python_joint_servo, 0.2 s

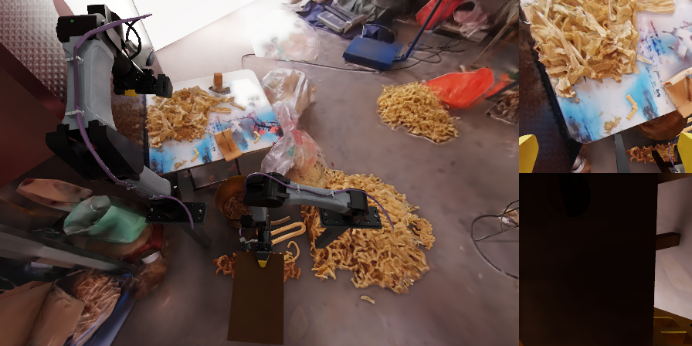R joints 85 173 78 -8 -73 -6, -132 -7 259, -96 1 -29, 29 -14 -95, 39. L joints 12 77 97 -84 5 12, 273 355 779, 44 1 -90, -2 -100 -2, 93. Camera -262 3 1192, 52 2 -85, 3 -100 0
right.servo_j([1.487, 3.023, 1.363, -0.146, -1.268, -0.112])
right.gripper.move(0.039)
left.servo_j([0.212, 1.351, 1.698, -1.467, 0.089, 0.215])
left.gripper.move(0.093)

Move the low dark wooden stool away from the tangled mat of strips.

right.servo_j([1.498, 2.980, 1.369, -0.030, -1.206, -0.074])
right.gripper.move(0.000)
